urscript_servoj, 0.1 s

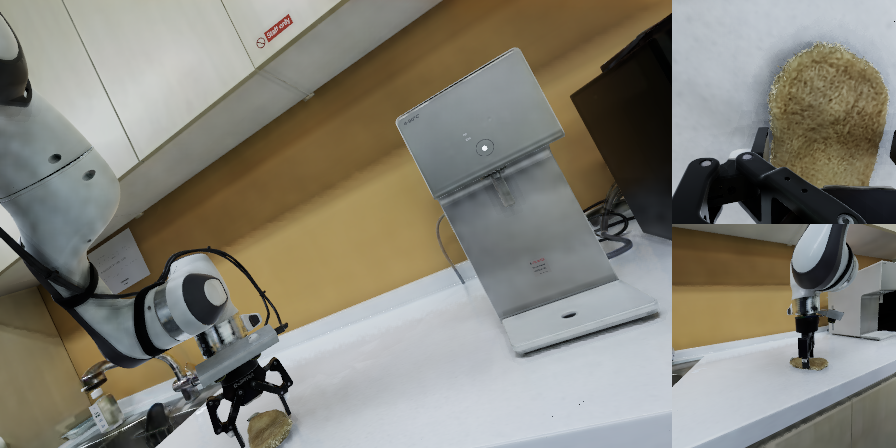R joints 12 16 9 -129 -3 145 -23, 511 193 11, 0 1 -100, -72 70 0, 88. Camera 38 -295 271, 93 37 3, 34 -83 -45
servoj([0.2052, 0.2738, 0.1529, -2.2436, -0.0526, 2.5247, -0.4081])
rq_move(0)

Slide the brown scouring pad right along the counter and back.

servoj([0.2067, 0.2847, 0.1502, -2.2270, -0.0558, 2.5175, -0.4017])
